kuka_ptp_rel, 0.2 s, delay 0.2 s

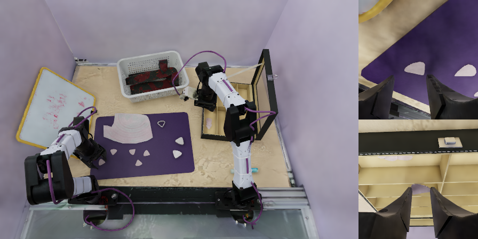R joints 20 129 117 -76 1 -66, 421 -194 95, 2 -1 -100, 100 -8 2, 26. L joints 12 74 33 -48 0 -44, 147 310 22, -1 -1 -100, 82 -57 -1, 44. Camera -158 -18 990, 49 -2 -87, 3 -100 4

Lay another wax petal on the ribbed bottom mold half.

R: PTP_REL {A1 -0.02, A2 -0.05, A3 -2.79, A4 2.80, A5 0.04, A6 -0.03}
R: GRIP(20.1)
L: PTP_REL {A1 0.09, A2 -0.02, A3 0.06, A4 -0.12, A5 0.00, A6 0.08}
L: GRIP(44.0)
